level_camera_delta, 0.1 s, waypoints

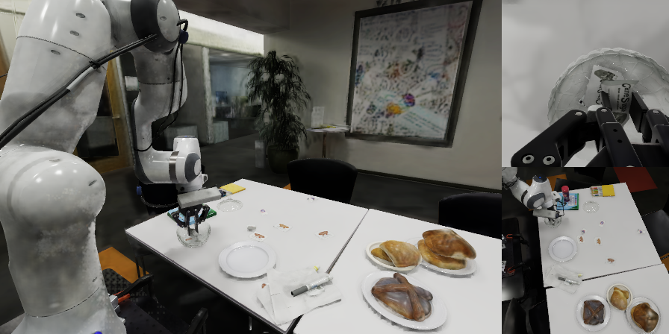R -226 481 795, -2 100 0, -87 -2 -49, 26. Camera 534, -1 29 96, 100 3 0

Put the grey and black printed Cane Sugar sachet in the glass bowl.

R502518507500501498474
